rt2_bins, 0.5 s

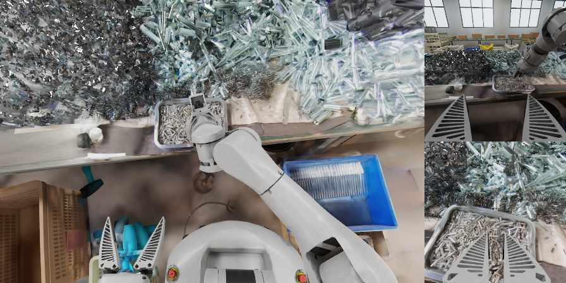R 681 146 46, 55 16 -82, 28 -96 0, 30. L 340 274 185, 93 4 -36, 4 -100 -1, 119. Camera 360 75 796, 30 3 -95, 3 -100 -2

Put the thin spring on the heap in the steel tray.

0 134 76 130 128 128 119 219 128 128 128 128 128 128 2
